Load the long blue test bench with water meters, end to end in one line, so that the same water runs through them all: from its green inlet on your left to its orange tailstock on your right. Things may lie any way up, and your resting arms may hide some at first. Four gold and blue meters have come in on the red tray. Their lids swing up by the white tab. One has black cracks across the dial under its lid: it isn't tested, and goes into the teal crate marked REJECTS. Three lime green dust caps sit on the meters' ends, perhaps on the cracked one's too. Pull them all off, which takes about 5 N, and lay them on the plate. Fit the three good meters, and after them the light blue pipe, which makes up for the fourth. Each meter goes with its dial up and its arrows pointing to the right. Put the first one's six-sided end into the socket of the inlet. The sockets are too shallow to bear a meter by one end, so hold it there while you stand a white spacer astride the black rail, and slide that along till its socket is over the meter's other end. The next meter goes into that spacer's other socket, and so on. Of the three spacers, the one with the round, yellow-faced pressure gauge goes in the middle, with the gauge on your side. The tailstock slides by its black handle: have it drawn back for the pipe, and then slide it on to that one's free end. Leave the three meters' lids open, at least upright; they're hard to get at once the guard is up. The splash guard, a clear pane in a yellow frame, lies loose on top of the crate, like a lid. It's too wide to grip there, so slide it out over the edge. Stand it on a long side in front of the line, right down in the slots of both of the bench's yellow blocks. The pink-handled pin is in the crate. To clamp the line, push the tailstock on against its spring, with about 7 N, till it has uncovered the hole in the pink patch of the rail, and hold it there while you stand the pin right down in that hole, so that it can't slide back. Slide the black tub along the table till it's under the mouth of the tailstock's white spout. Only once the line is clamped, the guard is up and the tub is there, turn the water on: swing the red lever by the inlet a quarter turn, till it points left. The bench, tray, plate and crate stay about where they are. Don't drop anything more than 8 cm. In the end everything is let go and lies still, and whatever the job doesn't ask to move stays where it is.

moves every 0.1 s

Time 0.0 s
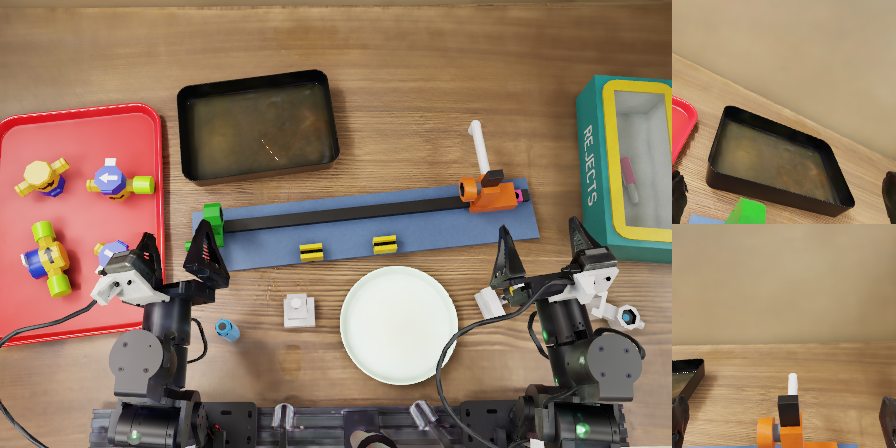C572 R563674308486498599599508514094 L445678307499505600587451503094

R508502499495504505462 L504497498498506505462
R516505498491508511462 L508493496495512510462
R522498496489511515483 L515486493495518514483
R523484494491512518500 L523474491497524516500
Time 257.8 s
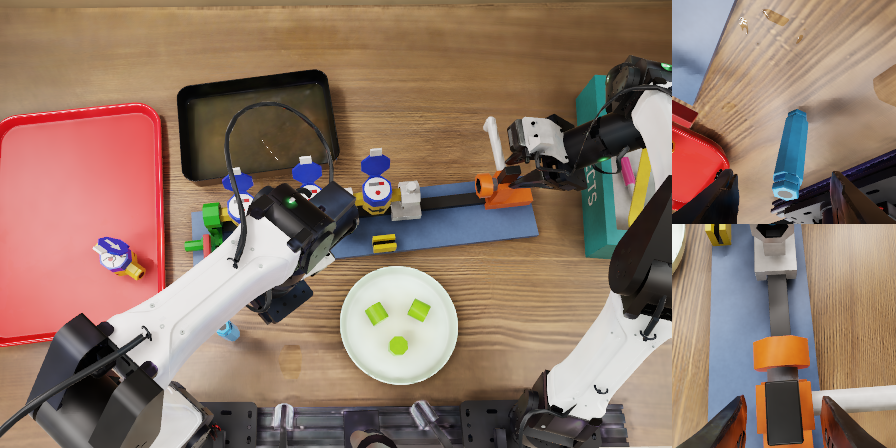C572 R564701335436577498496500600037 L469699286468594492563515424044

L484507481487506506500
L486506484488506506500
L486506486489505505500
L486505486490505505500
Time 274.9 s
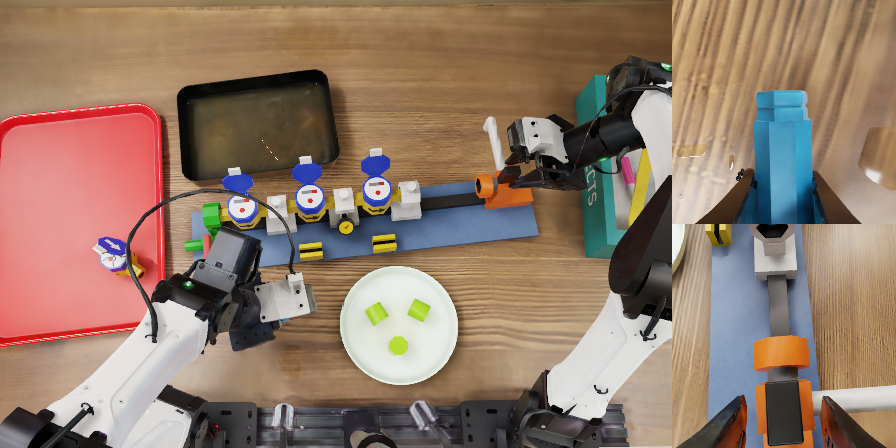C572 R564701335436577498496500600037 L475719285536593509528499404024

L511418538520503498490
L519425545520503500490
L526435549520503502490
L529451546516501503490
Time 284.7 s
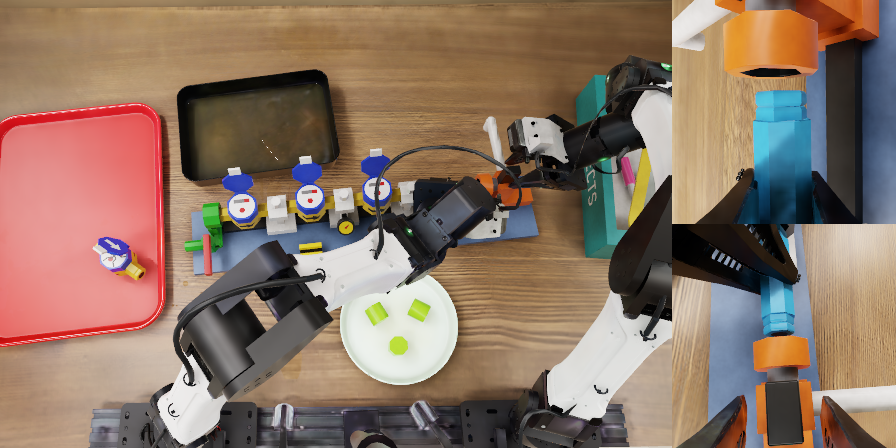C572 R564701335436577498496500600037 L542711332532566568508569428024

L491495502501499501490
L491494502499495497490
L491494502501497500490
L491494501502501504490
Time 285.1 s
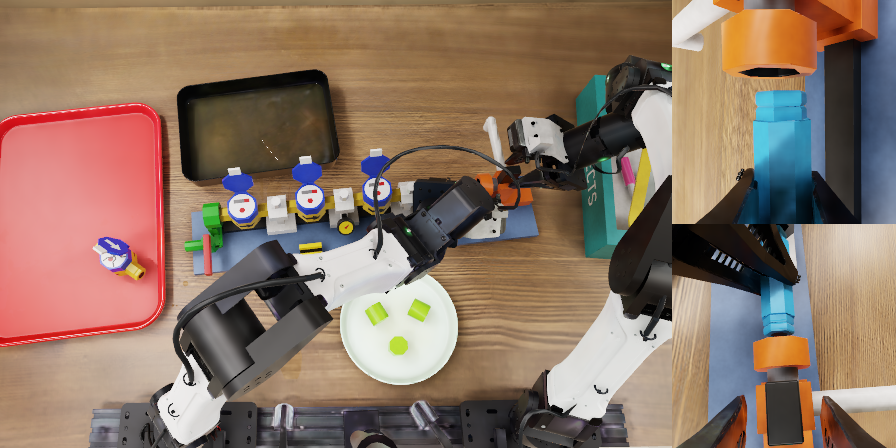C572 R564701335436577498496500600037 L542711332533566567509569428024

L491494501502500503490
L491493501501497500490
L493493500501497500490
L495493499502498501490
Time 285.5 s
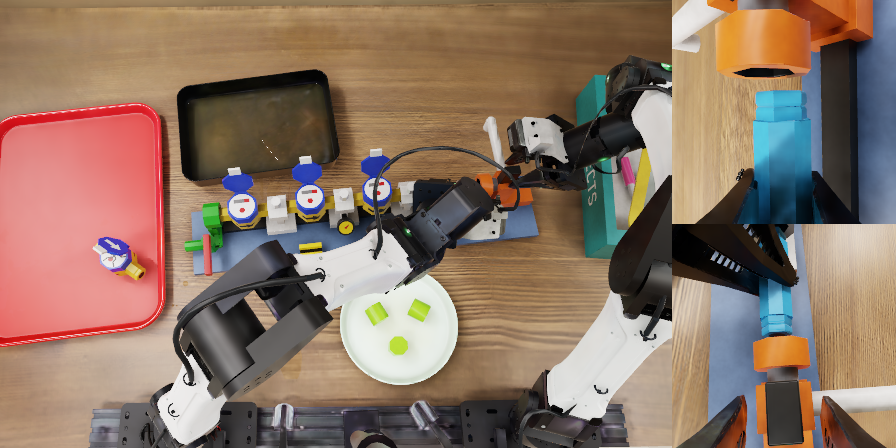C572 R564701335436577498496500600037 L542711332533567567508569428024

L495493499
L495493499
L495493499
L495493499
L495493500
L495492500
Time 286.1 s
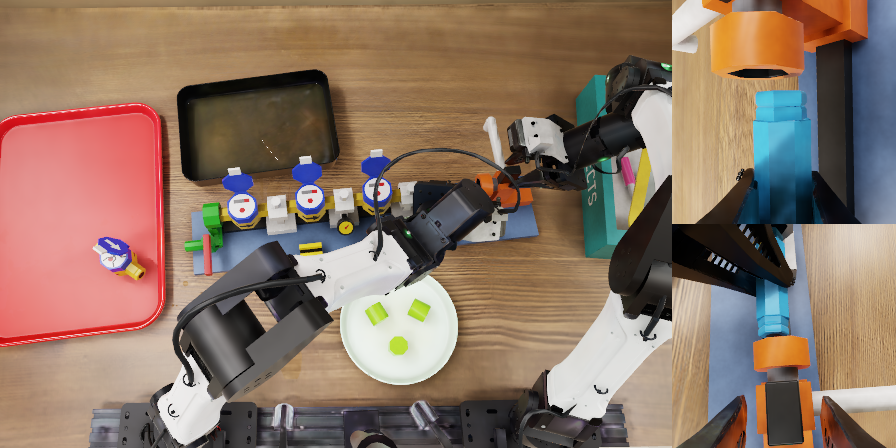C572 R564701335436577498496500600037 L542711331533567567508569428024

L495492502
L495493503
L495494504
L495495504
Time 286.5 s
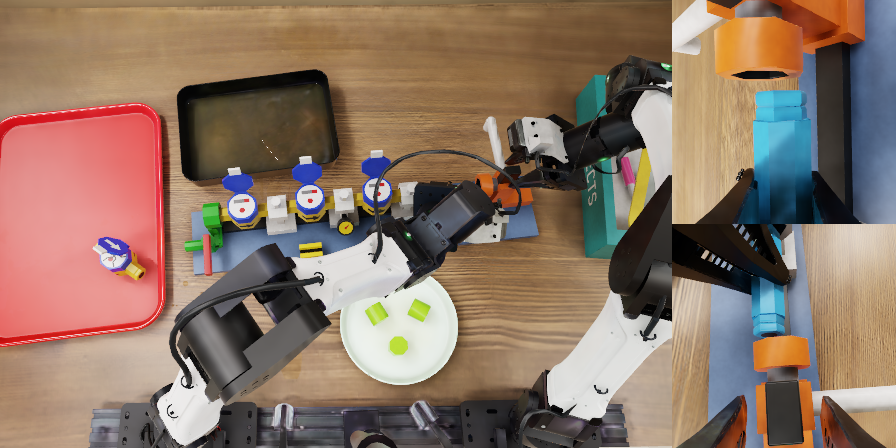C572 R564701335436577498496500600037 L542711331533566567508569428024

L496496504
L496497504
L496498504
L496498504
L496498504
L496498504
L496498504
L496498504
L496498504
L496498504
L496498504
L499498505
L502499505
L503499506
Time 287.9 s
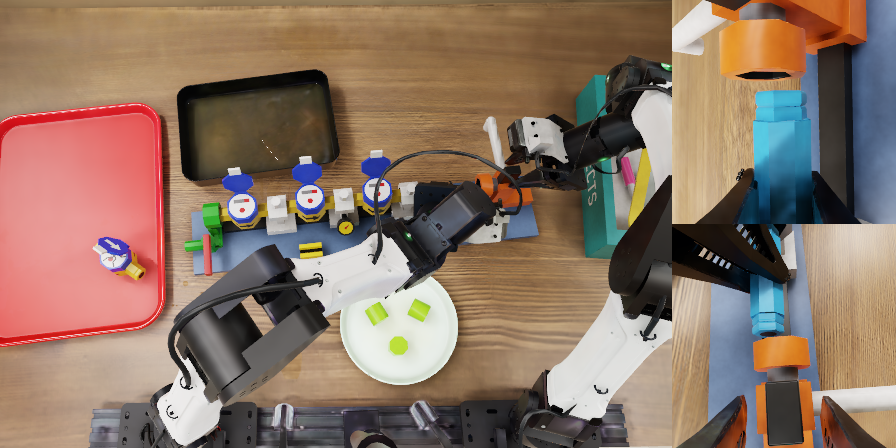C572 R564701335436577498496500600037 L542710331533566567508569428024

L506499506
L508500507
L508500507
L507502506
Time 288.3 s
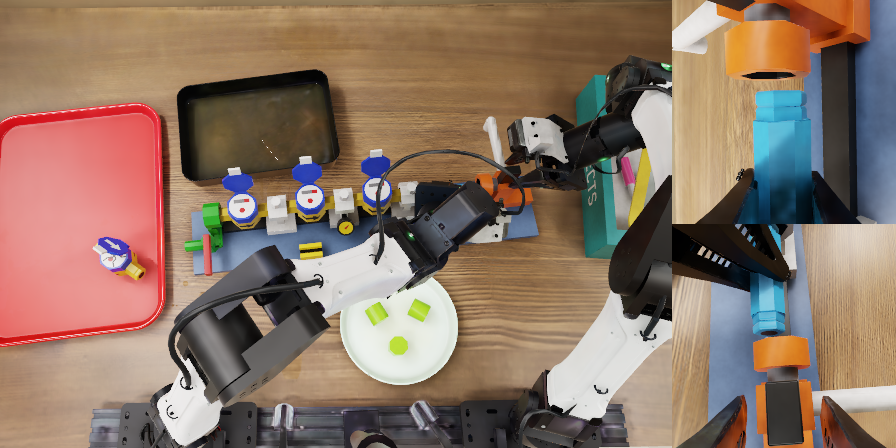C572 R564701335436577498496500600037 L542709331532566568507570429024

L507503506
L507504505
L508504505
L507504505
L507505504
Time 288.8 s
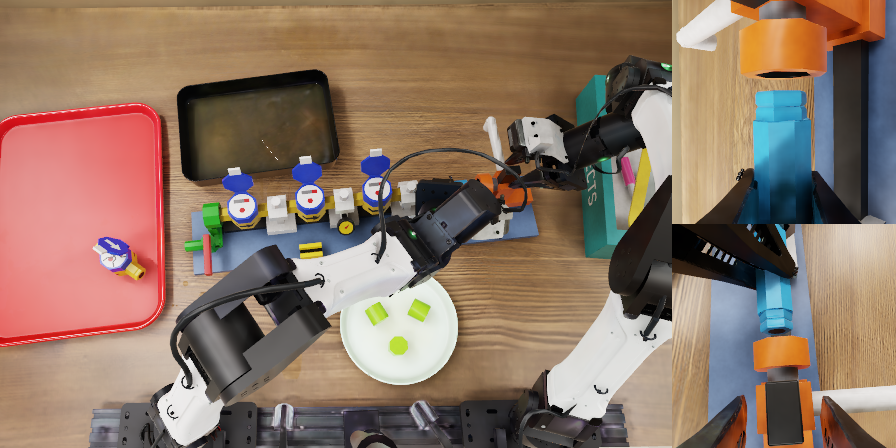C572 R564701335436577498496500600037 L542709332529565570508571431024

L508507501
L508506499497503499490
L509503497497503498490
L509501496498503497490
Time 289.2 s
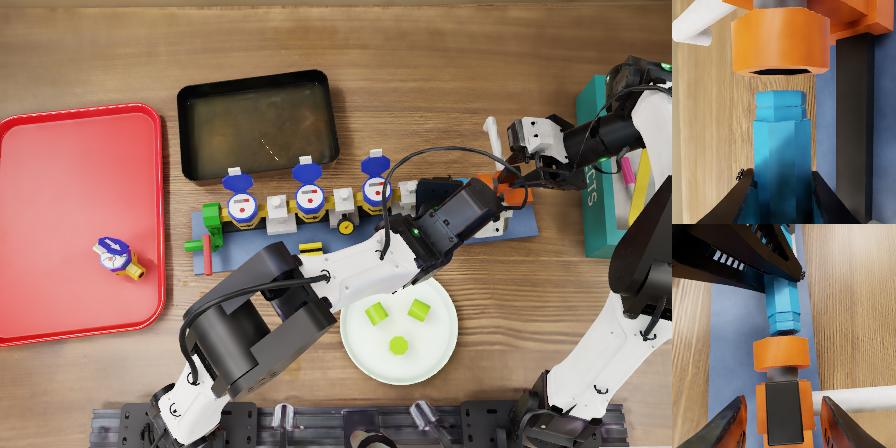C572 R564701335436577498496500600037 L542710333528565570508571431024

L508501496498503497490
L507500496498503498490
L506499497499502498490
L504499498
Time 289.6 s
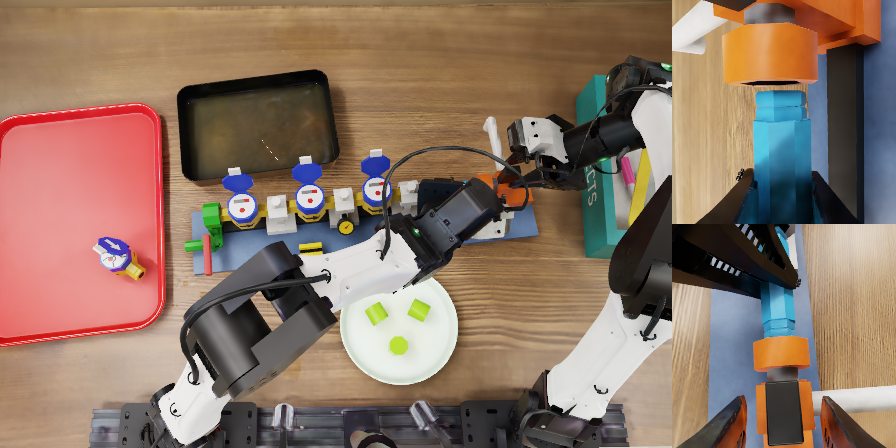C572 R564701335436577498496500600037 L543711332530566569508570429024

L503499499
L502499499
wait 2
L498498501
L496497502500499500490
L495497502
L495497502
L495497502
L495497502
L495497502
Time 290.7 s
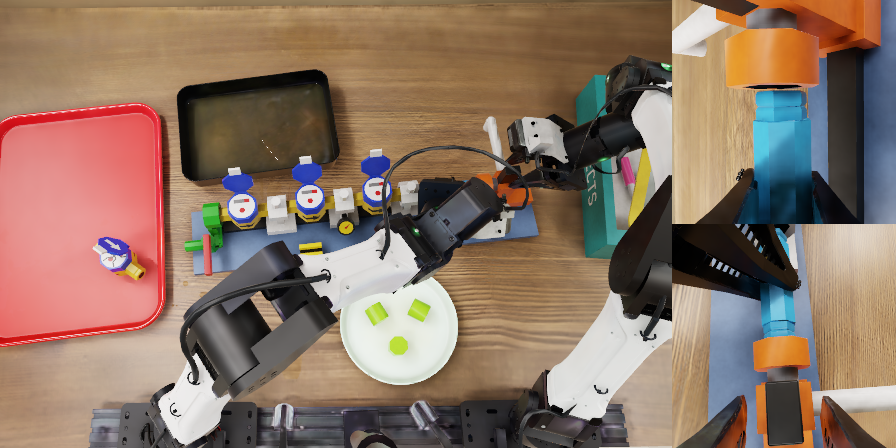C572 R564701335436577498496500600037 L543710333531566569508570429024

L495497502
L496497501
L497497500
L498497499
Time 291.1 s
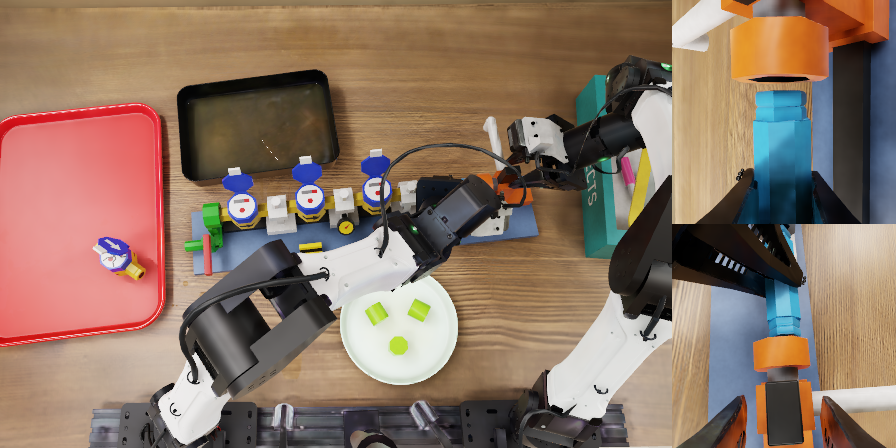C572 R564701335436577498496500600037 L542710333530566569509570429024

L499497499
L499497499
L499497499
L499497499
hold
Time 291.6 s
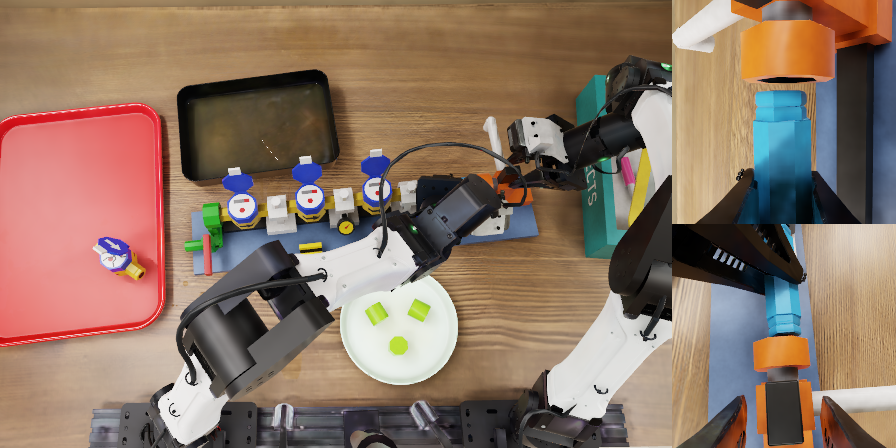C572 R564701335436577498496500600037 L542709333530566569509570429024

L499501499
L498503499
L499503499
L499503499
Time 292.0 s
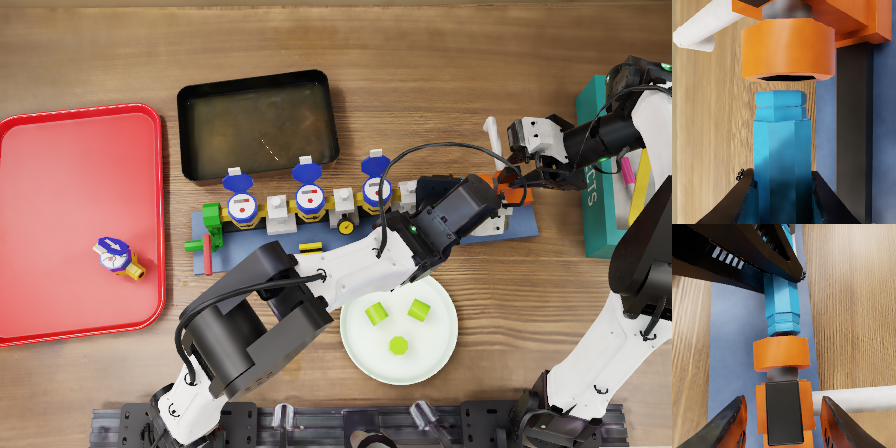C572 R564701335436577498496500600037 L542709333530566569509570429024

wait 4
L500501499
L499501499
hold
hold
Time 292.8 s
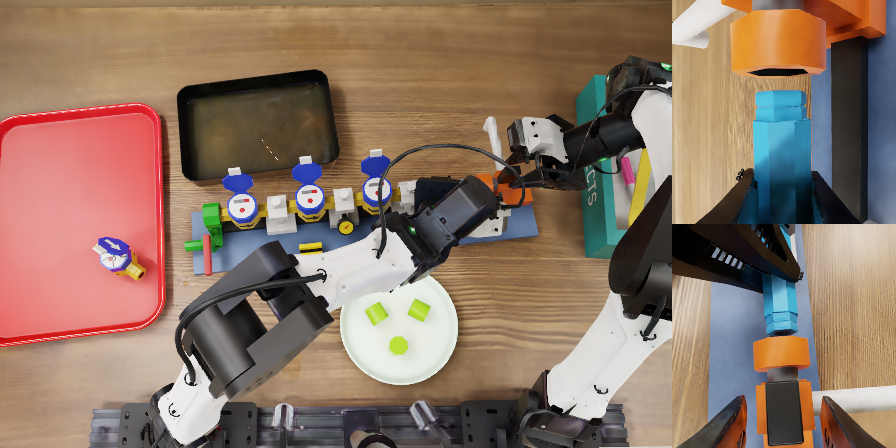C572 R564701335436577498496500600037 L542710333530566569508570429024

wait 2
L500498500
L499498500
L498498499
L496498499
L496499499500500501490
L496500500500501502490
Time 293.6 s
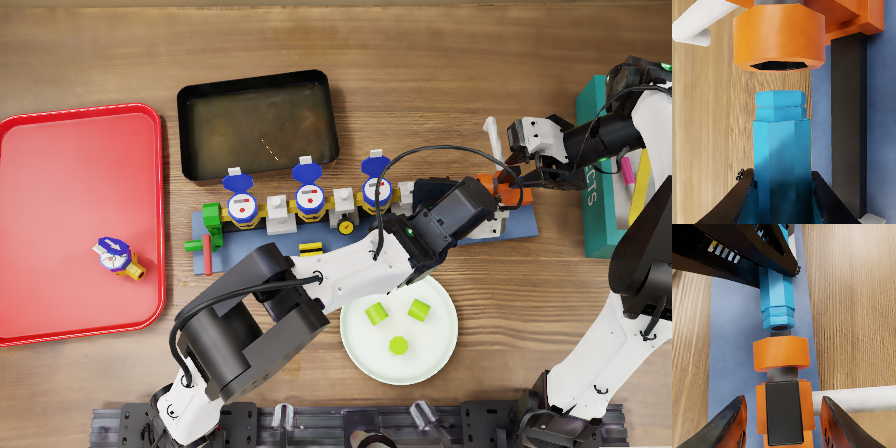C572 R564701335436577498496500600037 L541709332530566569508570429024

L496500501499498500490
L495500501498496497490
L496500501499498499490
L496500501501501502490
